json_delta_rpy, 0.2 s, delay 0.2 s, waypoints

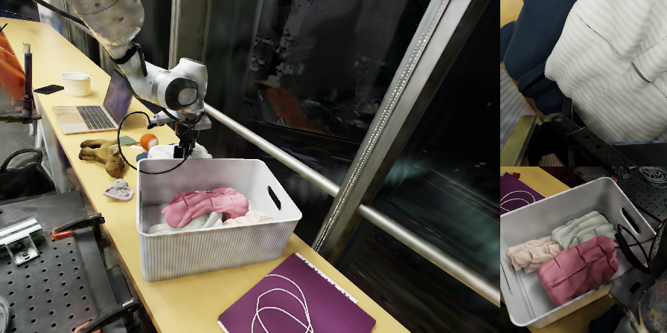R 634 272 75, 0 -1 -100, 67 74 -1, 79. Camera 292 -411 548, 60 63 -49, 78 -58 21

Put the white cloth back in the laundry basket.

{"arm": {"position": {"x": 2.5, "y": 3.1, "z": -2.4}, "rotation": {"roll": 0.6, "pitch": 0.0, "yaw": 0.6}, "grip": 0.90}}
